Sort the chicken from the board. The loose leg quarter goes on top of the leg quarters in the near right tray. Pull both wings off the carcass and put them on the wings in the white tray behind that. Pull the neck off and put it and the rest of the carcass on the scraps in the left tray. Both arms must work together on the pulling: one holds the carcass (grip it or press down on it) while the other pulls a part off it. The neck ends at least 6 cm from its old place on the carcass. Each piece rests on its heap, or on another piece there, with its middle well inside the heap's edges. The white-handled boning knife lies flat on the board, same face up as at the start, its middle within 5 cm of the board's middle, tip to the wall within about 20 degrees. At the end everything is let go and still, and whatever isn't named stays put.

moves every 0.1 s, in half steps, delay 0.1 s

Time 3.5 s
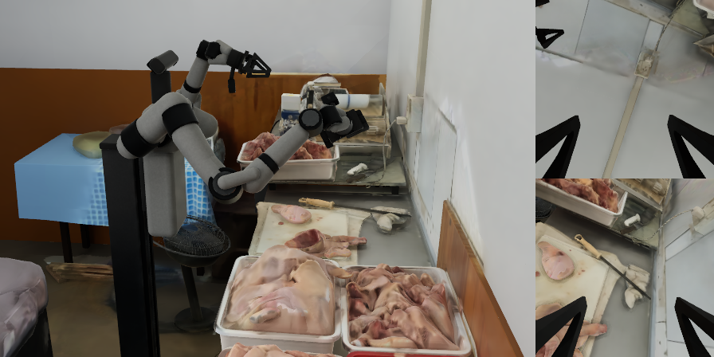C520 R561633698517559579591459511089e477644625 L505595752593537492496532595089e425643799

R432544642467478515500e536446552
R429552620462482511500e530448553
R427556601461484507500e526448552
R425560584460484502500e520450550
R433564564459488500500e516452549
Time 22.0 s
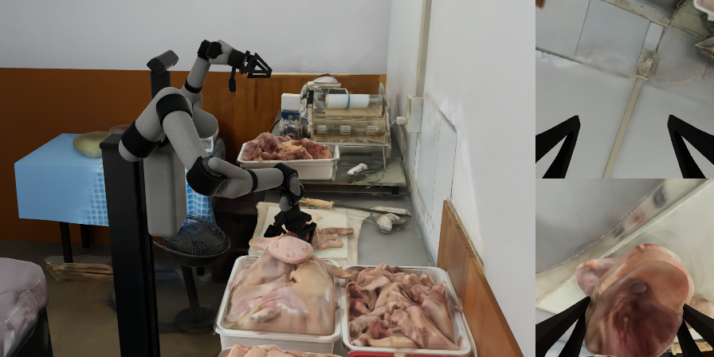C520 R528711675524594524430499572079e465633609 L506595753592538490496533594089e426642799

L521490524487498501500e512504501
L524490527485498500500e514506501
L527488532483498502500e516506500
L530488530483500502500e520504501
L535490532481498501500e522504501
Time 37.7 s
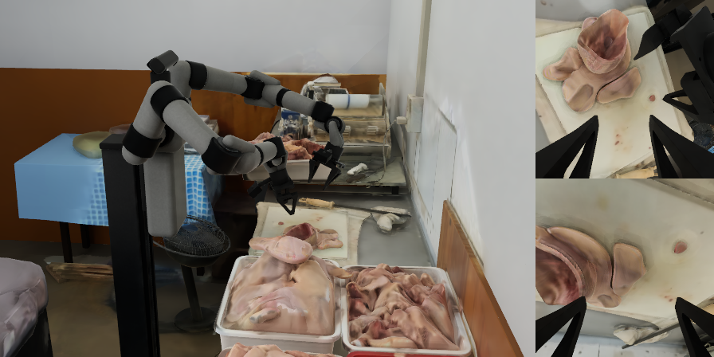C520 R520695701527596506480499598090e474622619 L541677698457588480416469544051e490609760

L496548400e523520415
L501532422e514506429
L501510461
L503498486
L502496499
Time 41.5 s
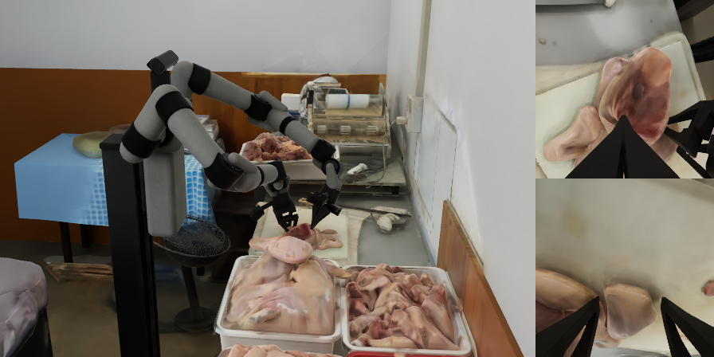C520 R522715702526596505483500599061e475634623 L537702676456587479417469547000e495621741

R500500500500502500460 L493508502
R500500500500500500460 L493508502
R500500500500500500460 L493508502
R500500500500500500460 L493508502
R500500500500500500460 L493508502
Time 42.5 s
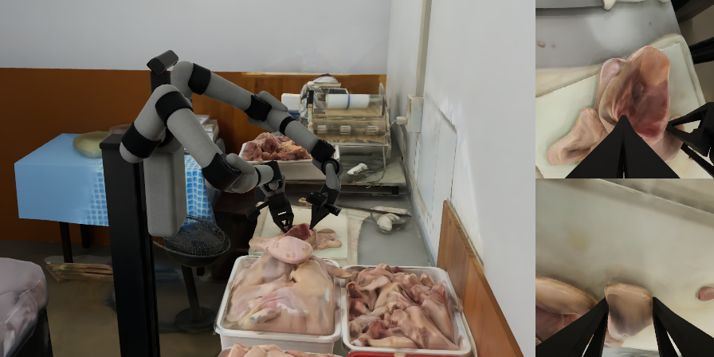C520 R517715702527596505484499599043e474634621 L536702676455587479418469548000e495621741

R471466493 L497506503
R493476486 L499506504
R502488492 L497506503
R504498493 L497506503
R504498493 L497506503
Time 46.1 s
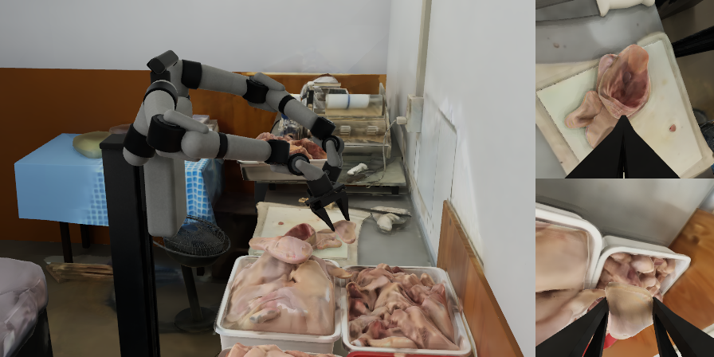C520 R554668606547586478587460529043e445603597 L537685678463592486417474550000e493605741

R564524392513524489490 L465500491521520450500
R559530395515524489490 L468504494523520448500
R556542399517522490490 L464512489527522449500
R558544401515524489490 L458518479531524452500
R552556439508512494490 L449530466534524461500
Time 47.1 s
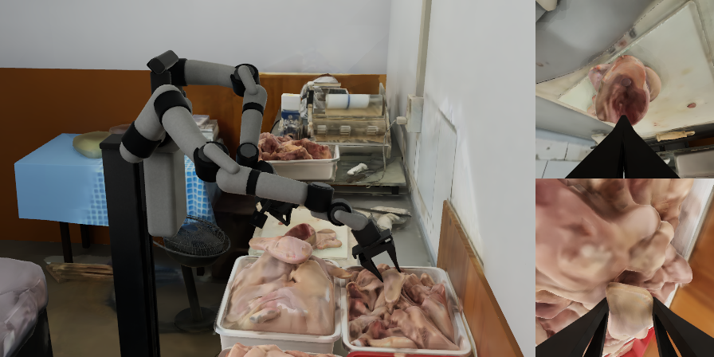C520 R578684570551583478585448498042e469624609 L518694668532590530432500573000e485594717

R500504498 L506500508
R499506498 L504500507
R500506502 L504500507
R500506502 L502502507
R501504502 L503502505
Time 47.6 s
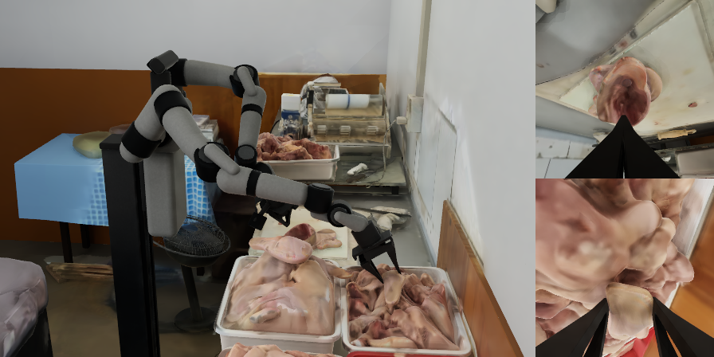C520 R578684569551583477585447498042e469624609 L519695668533589530432500573000e485594715

hold
hold
hold
hold
R500502500500500500522 L498500500500500500540
R500500500500500500522 L498500500500500500540
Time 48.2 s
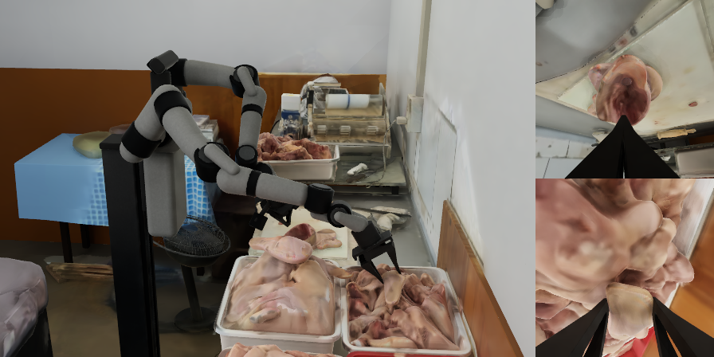C520 R578684569551583477585447498043e469624609 L519695668533589531432500573005e485594715

R500500500500500500520 L498500500500500500540
L500500500500500500540
L500500500500500500540
L500500500500500500532
L500500500500500500515
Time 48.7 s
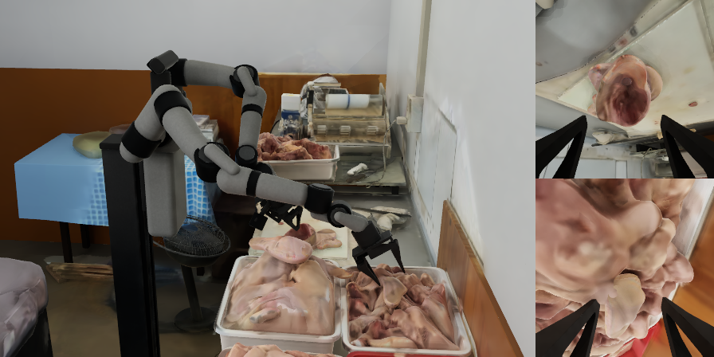C520 R578684569551583477585447498062e469624609 L519695668533589531432500573080e485595715

L498500500500500500505
hold
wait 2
R498488501 L502526500500496500500
R496474501 L504554499500494500500
R491456502 L507570504
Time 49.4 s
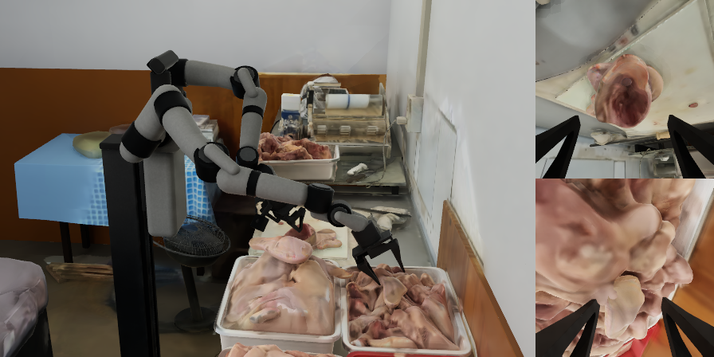C520 R578684571551583478585447499062e469623609 L520698669533589532430500571089e486596715

R489434495 L504568501498498501500
R489428493 L516550512
R491432496 L524532520
R490452498 L527518523
R492464498 L532510527
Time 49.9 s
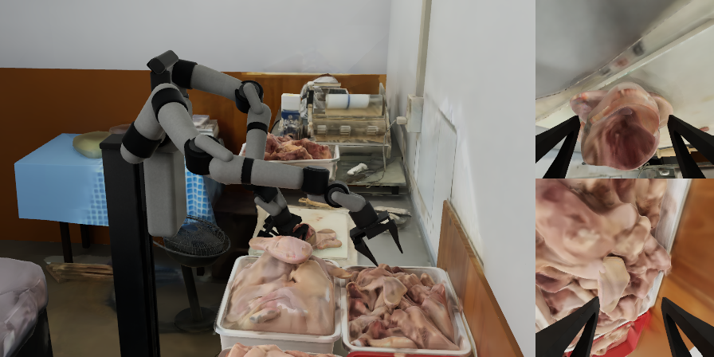C520 R576671571551583477585447500062e464617604 L523710672531589532429499570089e488607715

R494480499 L520506517
R496490499 L508502508
R496496499 L505502505
L505500503
R498496500 L503500503
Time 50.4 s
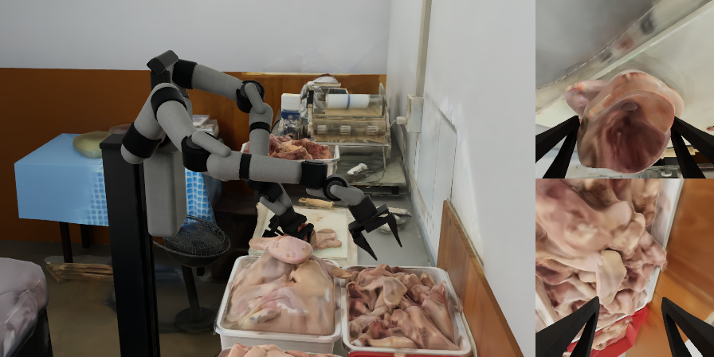C520 R576668571551583477585447500062e462615604 L526711675531589532429500570089e489607717

R499496498
R500496500
hold
hold
hold
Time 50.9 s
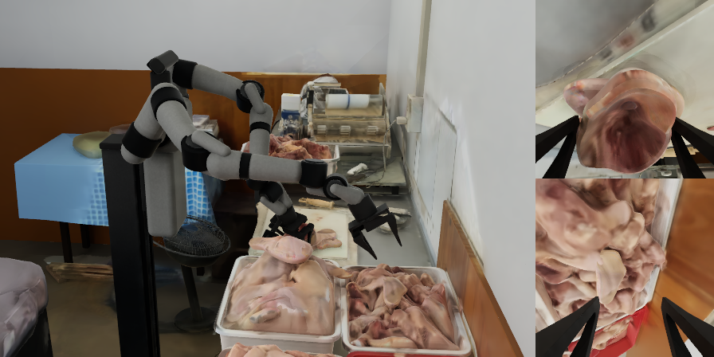C520 R575667571551583477585447499062e462615603 L526711675532589532429500570089e489607717

hold
R493504527500494508500 L502500500500500500460
R486506556499486514500 L500500500500500500460
R482506597497476520500 L500502502502500500460
R478508620496472526500 L500502502502500500460
R476508630495470530500 L499482506500502500460
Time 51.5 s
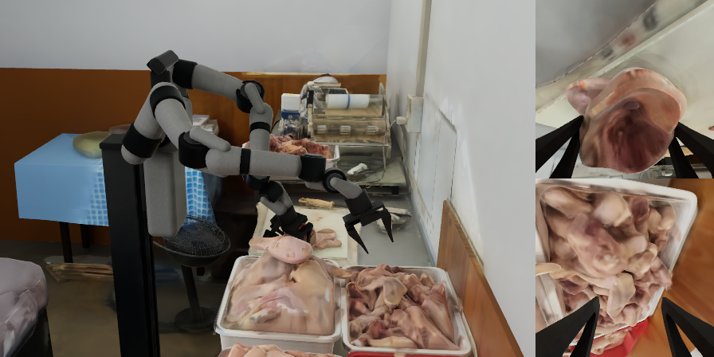C520 R571670585542589481591459510062e461613603 L527711675532589532429500570079e489606717

R475508632495468530500 L498462510
R476508636495466528500 L499466520500520498490
R477512649497464530500 L503474521499540496490
R475518648496462532500 L508478533498554493490
R476520645496460534500 L507480547499556496490
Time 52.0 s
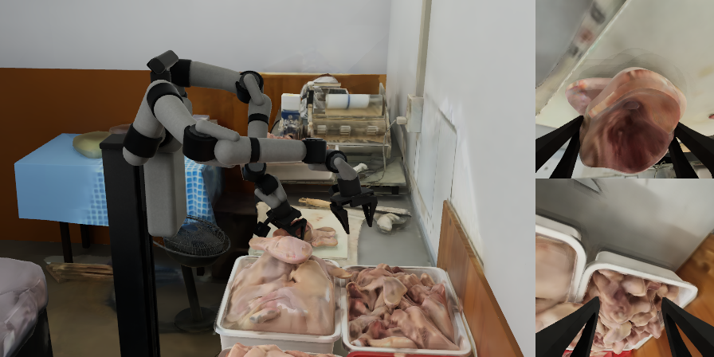C520 R563673617520597485592486537062e464610607 L523709680535590525445498584079e488600723

R476534645502466525500 L512486536498544493490
R477542643510474519500 L517490523498530493490
R473556633515478516500e532516537 L515502500496518493490
R474566629517480515500e532522539 L511514490497508495490e511524513
R475568624517480513500 L505510487e511524513
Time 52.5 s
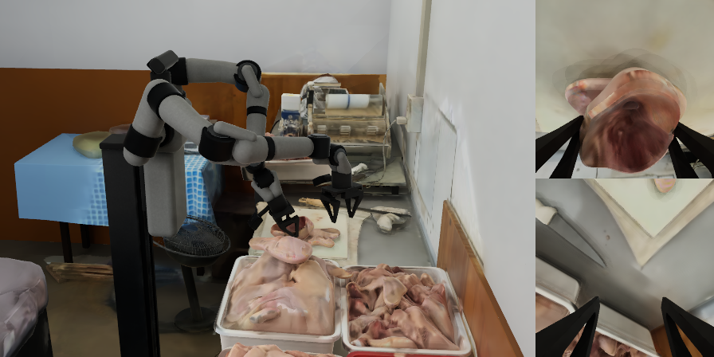C520 R556683651503600493581502559062e473614616 L523710689542590514472498596079e487594731

R481560625520480511500 L504502491
R482554597516484510500 L503498497
R486544573513490507500 L501498494
R495520538508494502500 L500498492
R500508515 L500498494
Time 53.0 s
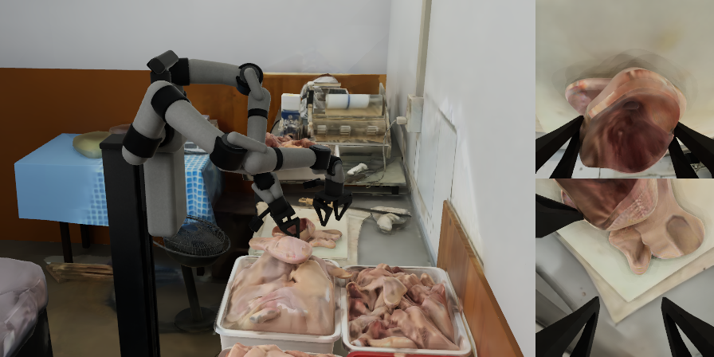C520 R551695674495600504573501569062e479622624 L524711688543589513472499596079e488596732

R503504505e503494505 L501496494
R503502503e503494505 L501496494
L501496494
R505496505 L501498496
R503500503
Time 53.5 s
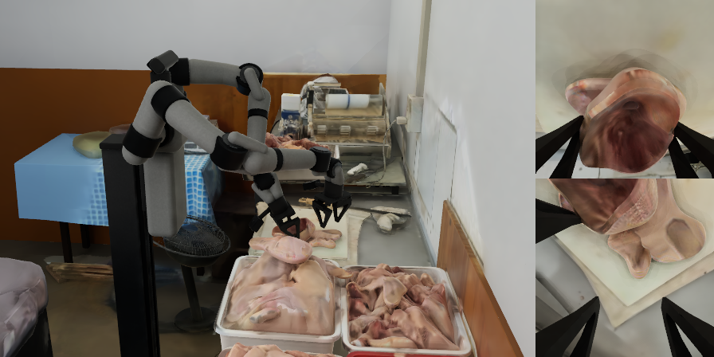C520 R551696674494600505573501569062e479622624 L524711688543589514472499596079e488596732

R501502504 L501498496
hold
hold
hold
hold
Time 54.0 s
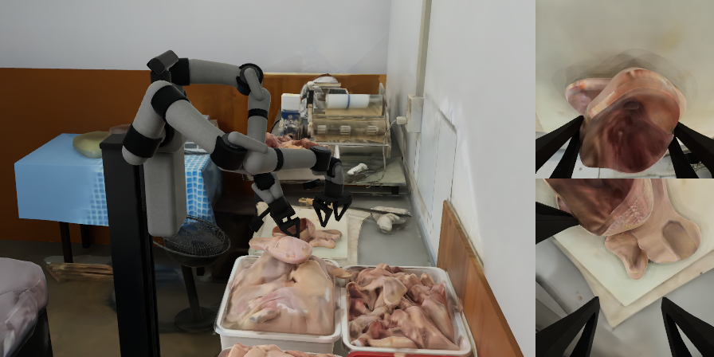C520 R551696675495600506572500569062e479622625 L524711688543589513472499596079e488596732

R496520507
R491540518
R486562523
R484580521500498502500
R489574510
R493560502
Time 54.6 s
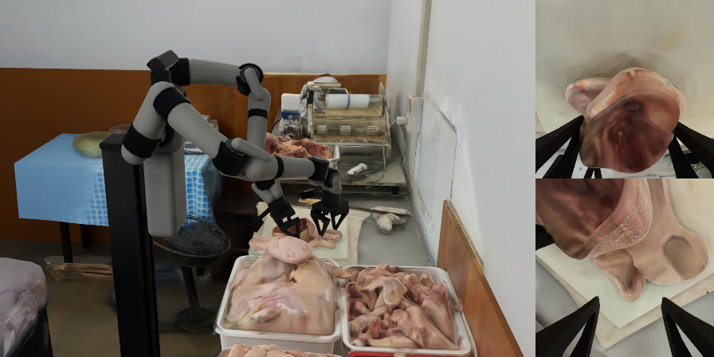C520 R550707679495600506572499570062e480627628 L524711688543589513472499596079e488596732

R495544503
R495536503
R495522503
R495510503
R497506503
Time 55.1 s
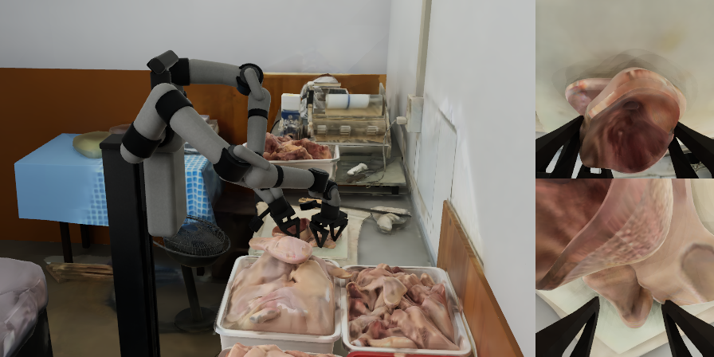C520 R549715679495600505572500569063e480631630 L524711688543589513472499596079e488596732

R497504503
R497504503
R497504503
R498504501
hold
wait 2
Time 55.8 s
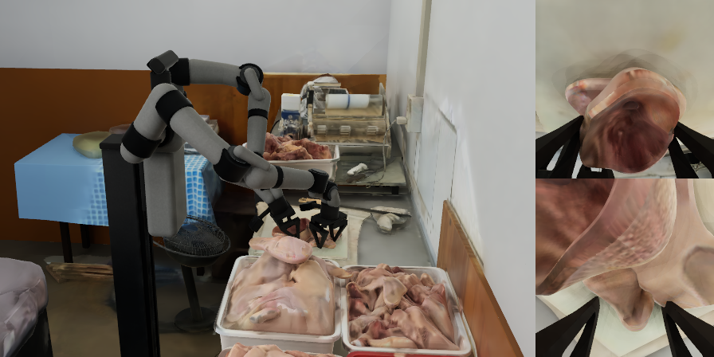C520 R549716679495600506572500570063e480632630 L524711688543589513472499596079e488596732

hold
R500500500500500500460
R500500500500500500460
R500500502502500500460
R500500502502500500460
R500500502500500500460
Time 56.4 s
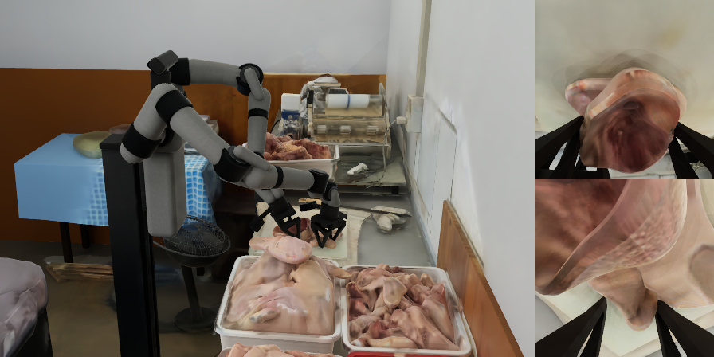C520 R549716679495600505572500570048e480632630 L524711688543589514471499596079e488596732

R500500502500500500460
R508500494
R516500485
R525490475
R531480467
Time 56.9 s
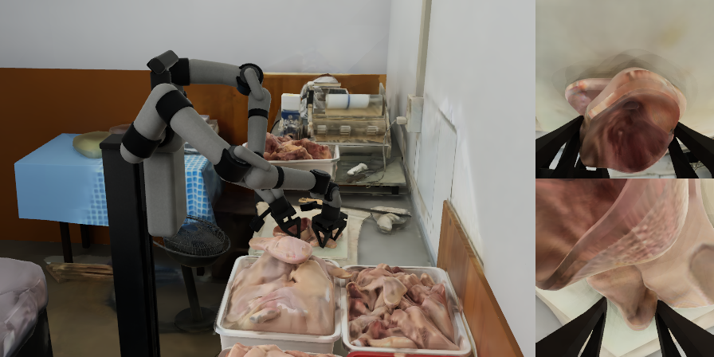C520 R550716678494600507571500571047e481632631 L525711688543589514471499596079e488596732

R535470459 L496502499
R535462459497502497460 L496502501
R521470474496500499460 L497502503
R512482486496500499460 L499502504
R504490493 L499502504
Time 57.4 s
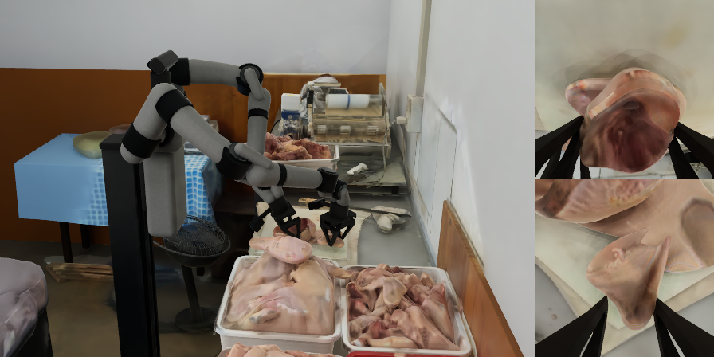C520 R555712673494600507572499570045e482630631 L524711688544589513472500596079e488596732

R504492491 L499502504
R505492489
R505492489
R504492491
R503494495
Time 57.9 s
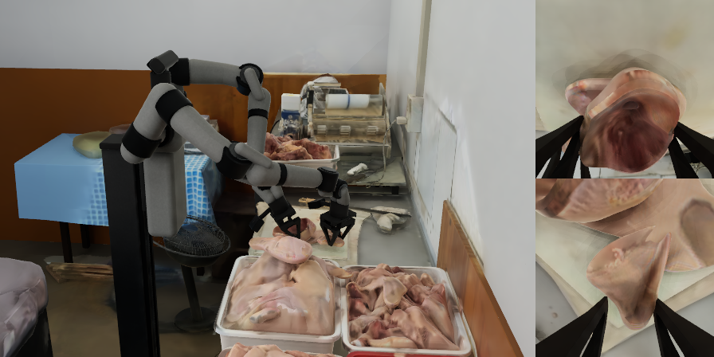C520 R555711673494600507571499570045e482630632 L524711687543589513472500596079e488596732

R503496497
hold
hold
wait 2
R502476484495506497490
R506452468490512491490
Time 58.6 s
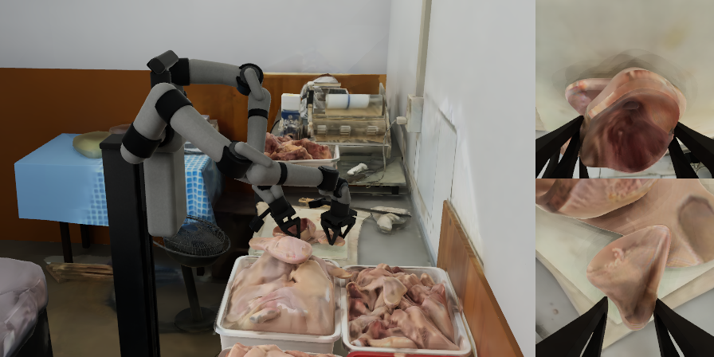C520 R556710672495600505572500570045e481628631 L524711687543589513472500596079e487596733

R511418439483520485490 L500472506
R515402417480524483490 L499444512
R517406399485532478490 L504402524e463426550
R514418394492538473490 L520370534498498493490e445410564
R511438383500546469490 L524362560498496491490
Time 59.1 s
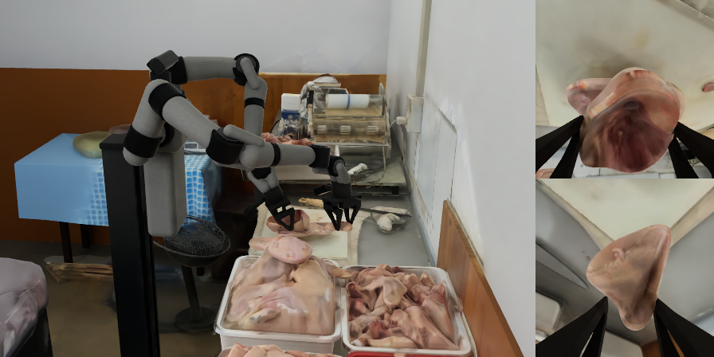C520 R559690655510599491584496554045e475616620 L519700690540591512474498597079e482587738

R511448375506552467490 L517370581500494492490
R511454367508552467490 L509388597500488494490
R510456362508550467490 L503400610500482494490
R513458365509550465490 L500416622500482494490e391468596
R513466367509552463490 L501422626500484494490e386486599
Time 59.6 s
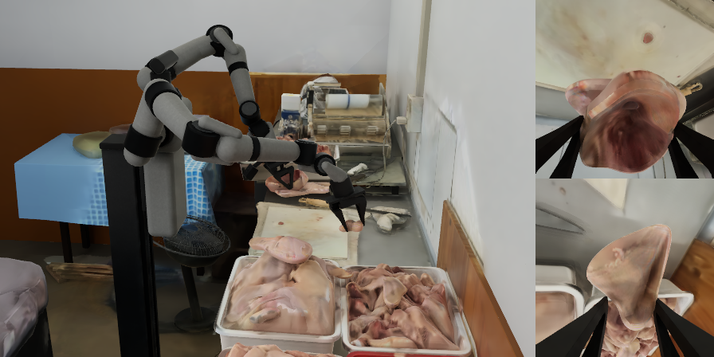C520 R564676623534593486594467513045e463608607 L518675712540591515468499595079e460569757

R509486366511548472490 L503428627500484494490
R507498366515542481490 L503430629500484492490
R513504359518542484490 L507436630500486492490
R514510355518542484490 L514440635500484492490e397544573
R515522368520540484490 L518448641500478490490e415554569
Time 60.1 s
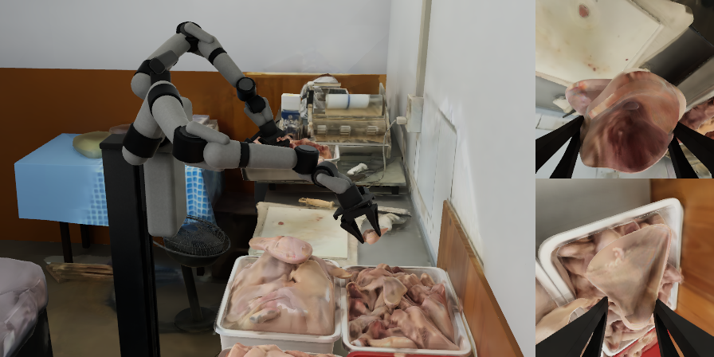C520 R569669588548585479580448472045e458611602 L514663743537591519458498591079e434569776

R518530379520540484490 L515462644498472491490
R534550430513522491490 L513476647501470496490
R545566468505504497490 L516478642501474496490
R536568505 L522478642501474494490e479530526
R519558521506496501490 L520484643501474494490e490528524
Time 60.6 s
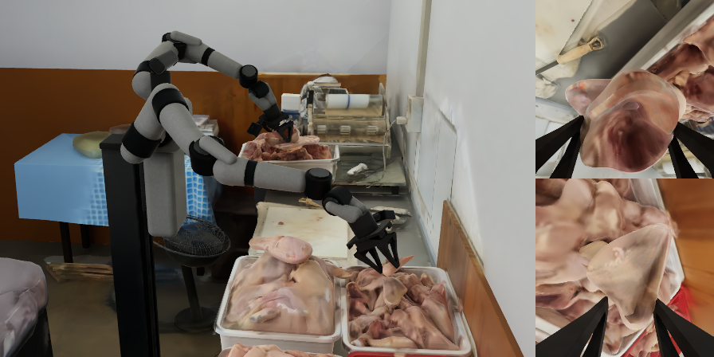C520 R576675562551582475566444450045e467619607 L517657777534590527440499580079e421578786

R509532515 L510504641500474498490
R500514502 L507516638502474500490
R500508502 L514526594501486496490
R498508500 L518536560501498494490
R498508500 L514536526
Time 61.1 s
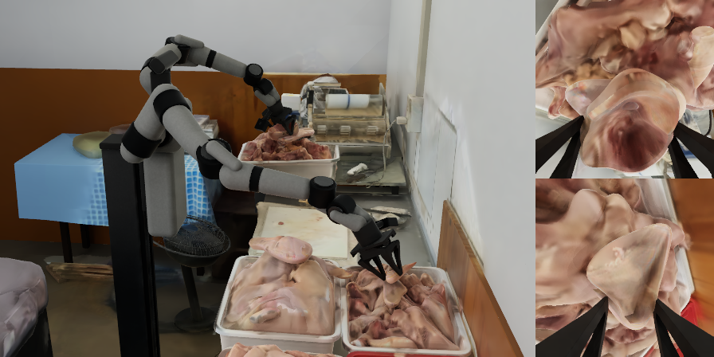C520 R578680565552583478567445450044e471622610 L518662807529590533426499567079e423582789

R497508497 L510528517
R497508497 L511504513
R498508500 L506500510e500506506
R498506500 L504496507e497506505
R498506500 L500498506
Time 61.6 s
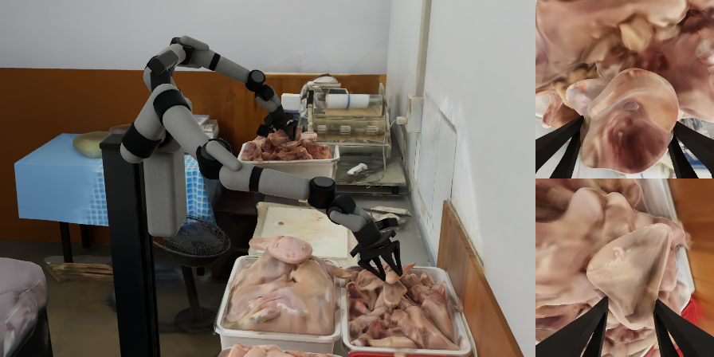C520 R578680564552583478567445450044e471622610 L520667809531590532427501569079e426582790

R498504500 L498498508
R498504500 L499498506
L501496504
L500498506
L499498506
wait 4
R500500500500500500514 L502498500500500500514
R500500502500500500514 L502500500500500500512
R500500500500500500513 L502500500500500500511
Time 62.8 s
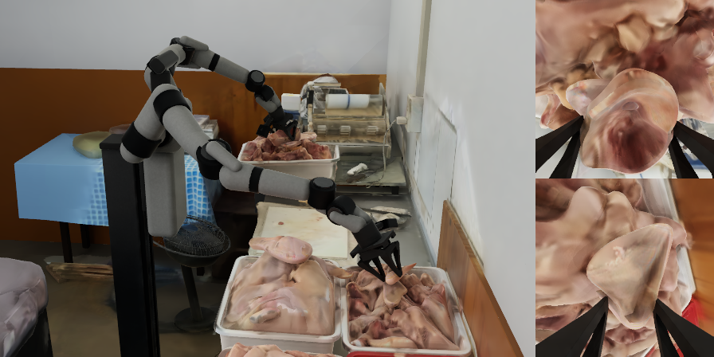C520 R577681564551583478567445450049e471623610 L520667810531589533427500568083e426583790

hold
L499502496
L499502496
L499502496
R494472507 L499496496
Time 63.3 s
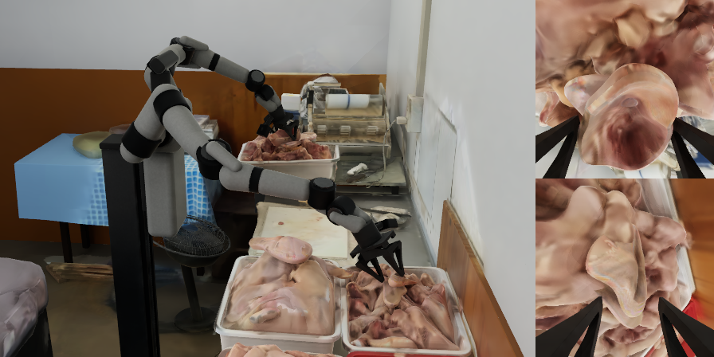C520 R578681564552583478567445450056e470622610 L520667810531589533427500568089e426583790

R487444511 L497490495
R468428527497490503500 L494480492
R456418534492482506500 L492474492
R446440542486466515500 L492472490
R443468546482452522500 L492472490
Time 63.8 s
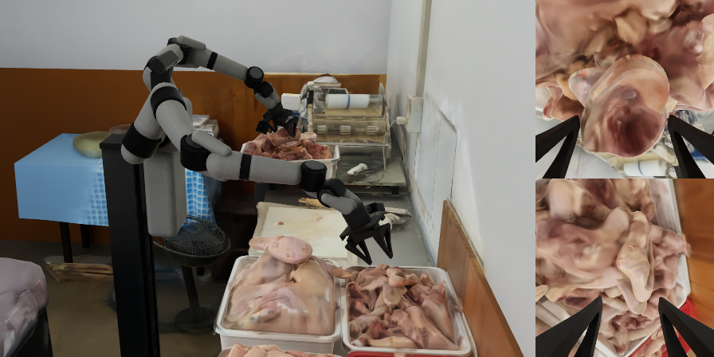C520 R570672573548586481576449460056e460614603 L519663809531589534427500568089e423582790

R435488562483444527500 L493472486
R429492571481446526500 L493470486
R427486577482444524500 L492470484
R430482575482444524500 L492470482
R431488571482444524500 L493466480
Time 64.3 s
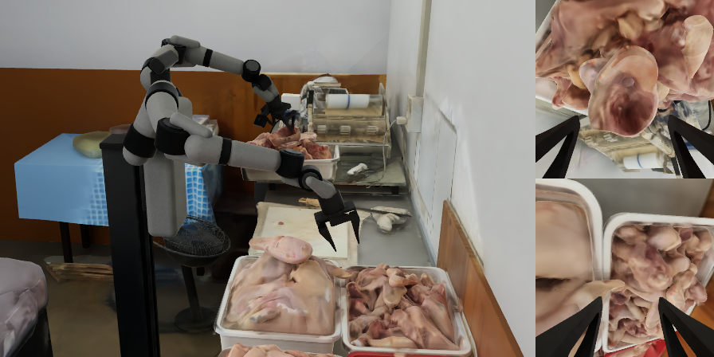C520 R551673593533594489594468509056e448603598 L517656807530589534426500568089e419583790

R433494570482444524500 L493466478
R438500567482444524500 L494464474
R443504562482444524500 L493464471
R440514567486444521500 L496466468
R435524577492444516500 L496468468
